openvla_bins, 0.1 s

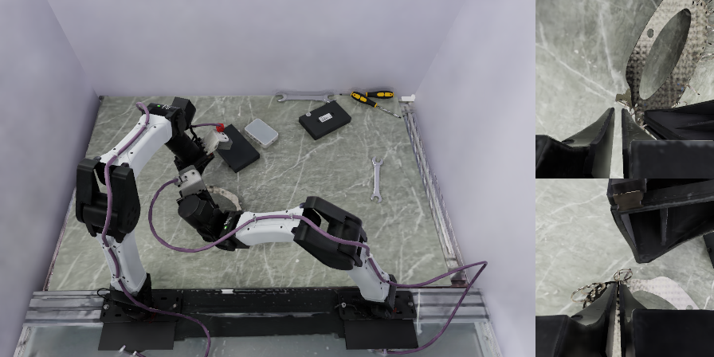R -205 48 969, -46 -54 71, 86 -48 19, 3. L -201 1 982, 36 50 79, 46 64 -62, 8. Camera 957, 3 -51 -86

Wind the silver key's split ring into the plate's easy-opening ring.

128 129 128 133 134 121 0 129 129 128 123 121 132 25
